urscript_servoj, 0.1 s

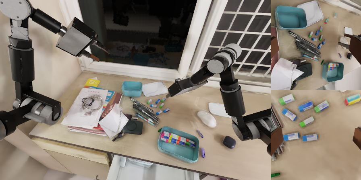R joints 156 -83 -116 -95 38 121 20, 611 -206 143, 43 18 -89, 38 -92 -1, 74. L joints -150 -99 109 -99 -48 112 -52, 667 151 340, 26 -66 -70, -22 -75 63, 74. Torso joints 474. Base. Camera 134 2 629, 72 0 -69, 0 -100 0
servoj([2.7273, -1.4461, -2.0256, -1.6595, 0.6651, 2.1116, 0.3488]) # right
rq_move(0) # right
servoj([-2.6253, -1.7334, 1.9101, -1.7224, -0.8402, 1.9461, -0.9081]) # left
rq_move(0) # left
set_torso([0.474])
set_base([0.000, 0.000, 0.0000])

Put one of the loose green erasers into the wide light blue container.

servoj([2.7268, -1.4920, -1.9797, -1.5767, 0.5795, 2.1136, 0.4220]) # right
